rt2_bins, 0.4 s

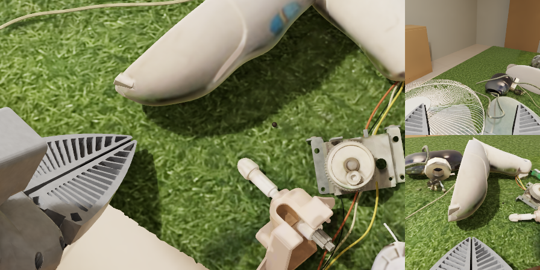R 597 -110 21, 54 55 -64, 72 -69 0, 0. L 345 259 194, 94 0 -34, 1 -100 1, 119. Camera 666 -386 796, -1 35 -94, 100 0 -1

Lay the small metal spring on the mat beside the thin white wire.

0 128 128 129 128 128 128 255 128 128 128 128 128 128 3
